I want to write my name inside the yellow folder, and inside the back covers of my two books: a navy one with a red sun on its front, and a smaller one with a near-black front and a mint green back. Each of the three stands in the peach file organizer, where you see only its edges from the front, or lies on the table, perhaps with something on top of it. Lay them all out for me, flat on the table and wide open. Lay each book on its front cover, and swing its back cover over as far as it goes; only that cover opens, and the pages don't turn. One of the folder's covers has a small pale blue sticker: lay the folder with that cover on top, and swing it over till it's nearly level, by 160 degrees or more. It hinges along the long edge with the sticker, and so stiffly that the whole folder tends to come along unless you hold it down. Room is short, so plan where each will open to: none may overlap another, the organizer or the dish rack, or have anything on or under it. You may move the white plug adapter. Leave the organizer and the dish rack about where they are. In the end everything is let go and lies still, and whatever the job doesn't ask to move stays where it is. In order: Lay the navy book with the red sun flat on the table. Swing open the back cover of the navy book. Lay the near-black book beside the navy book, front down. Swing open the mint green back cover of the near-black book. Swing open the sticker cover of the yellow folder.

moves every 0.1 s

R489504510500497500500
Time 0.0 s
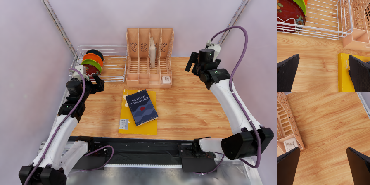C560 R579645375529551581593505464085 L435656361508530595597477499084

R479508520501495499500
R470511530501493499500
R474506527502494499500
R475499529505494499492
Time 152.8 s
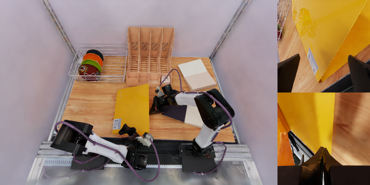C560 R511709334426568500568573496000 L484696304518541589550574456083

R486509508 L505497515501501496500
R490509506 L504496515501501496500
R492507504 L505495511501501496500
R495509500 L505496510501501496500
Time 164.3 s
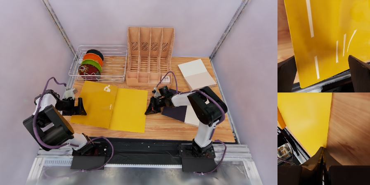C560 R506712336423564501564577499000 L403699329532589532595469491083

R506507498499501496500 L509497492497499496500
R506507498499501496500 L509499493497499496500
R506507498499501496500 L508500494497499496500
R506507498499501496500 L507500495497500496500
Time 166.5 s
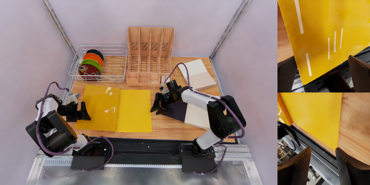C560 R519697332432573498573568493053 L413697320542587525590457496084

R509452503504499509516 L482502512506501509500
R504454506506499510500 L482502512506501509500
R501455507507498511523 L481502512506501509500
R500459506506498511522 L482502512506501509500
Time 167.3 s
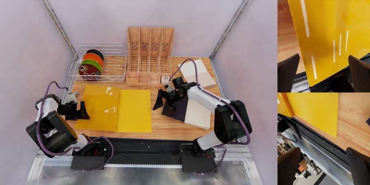C560 R525689330433574496574567492083 L410698322538588529593463493084

R498462508507499511500 L494500502
R497462508508499511500 L496499501
R496464509508500511500 L498499501
R494466509508500511500
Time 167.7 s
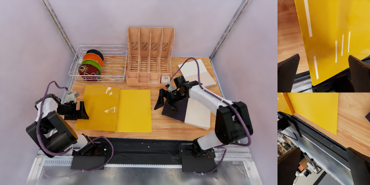C560 R527687330433574496574567492083 L409698322536589529593465493084

R493468510508500511500
R492470511508500511500
R492470511508500511500
R492470512508500511500
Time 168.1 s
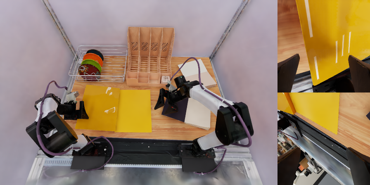C560 R527685330431573497573568493083 L408698323535589530593465493084

R492472510508500510500
R494480507505499507500
R495491503502499505500
R498499502
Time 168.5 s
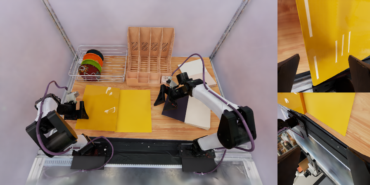C560 R525678332426567501567574498083 L409698322536589529593465493084

R499503501
R500505500
R500505500
R501505499
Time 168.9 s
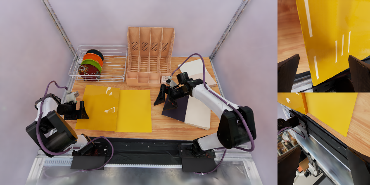C560 R525678333425566501566575498083 L409698322536589529593465493084

R501505499
R501504499
R501503499
R501502499
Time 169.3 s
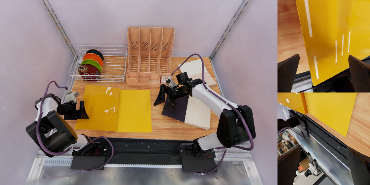C560 R525679333425566500566575498083 L409698322536589529593465493084

R501502499
R501502499
R501502499
R501502499
R501502499
R501502499
R501502499
R501502499
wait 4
L500494500
L499488500
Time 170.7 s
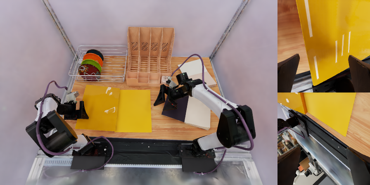C560 R525679332425567500567575497084 L408697323536589529593465493084

L499486500
L500486498
L502489496
L502489495
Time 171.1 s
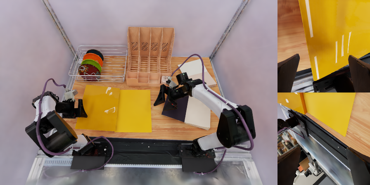C560 R525679332426567500567574497084 L408694324535589530593465493084

L501479496
L501468497
L502457499
L505452499
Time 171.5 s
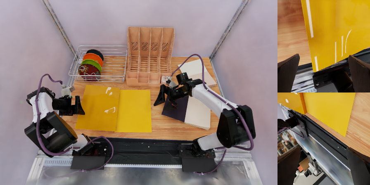C560 R525679332426567500567574497084 L406685326534589531594466493084

L508450498
L511449496
L512465494497501498500
L513482492496501497500
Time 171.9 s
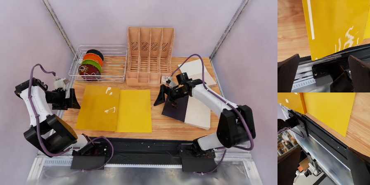C560 R525679332426567500567574497084 L405671328533589533594468492084

L512497490496501496500
L510500491497501497500
L507500494
L506500495
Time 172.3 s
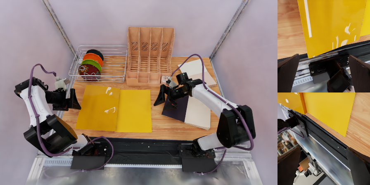C560 R525679332426567500567574497084 L407670326534589531594466493084

L506501496
L505501497
L504501498
L503501498
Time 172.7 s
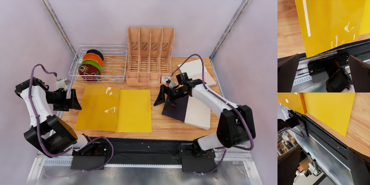C560 R525679332426567500567574497084 L408670325535589530594465493084

L502501499
hold
hold
hold
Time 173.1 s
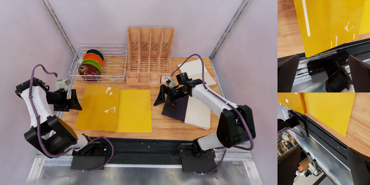C560 R525679332426567500567574497084 L408671325535589530593465493084

hold
hold
hold
hold
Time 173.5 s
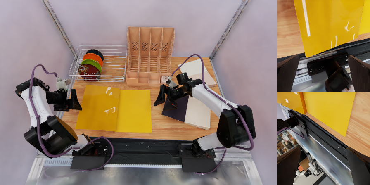C560 R525679332426567500567574497084 L408671325536589530593465493084

hold
hold
hold
hold
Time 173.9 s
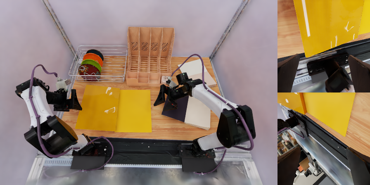C560 R525679332426567500567574497084 L408671325536589530593465493084

hold
hold
hold
hold
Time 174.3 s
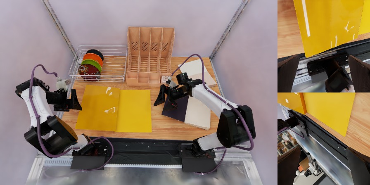C560 R525679332426567500567574497084 L408671325536589530593465493084

done
